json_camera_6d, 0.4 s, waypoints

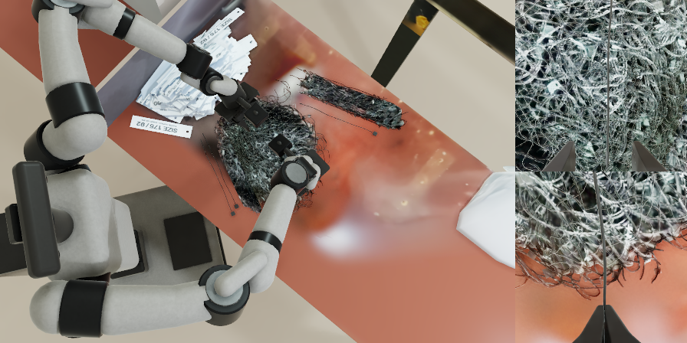R 112 18 1273, 0 18 98, 74 -66 12, 0. L -17 -121 1276, 39 55 74, -72 69 -13, 28. Camera 1368, 0 -18 -98
{"right": {"position": [0.112, 0.018, 1.273], "rotation": [-0.672, -0.729, 0.130, 0.740, -0.661, 0.124], "gripper": 0.000}, "left": {"position": [-0.017, -0.121, 1.276], "rotation": [0.575, 0.478, -0.664, -0.717, 0.686, -0.127], "gripper": 0.028}}

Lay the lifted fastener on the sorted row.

{"right": {"position": [0.112, 0.018, 1.273], "rotation": [-0.672, -0.729, 0.130, 0.740, -0.661, 0.124], "gripper": 0.000}, "left": {"position": [-0.010, -0.108, 1.290], "rotation": [0.559, 0.492, -0.667, -0.737, 0.663, -0.129], "gripper": 0.016}}
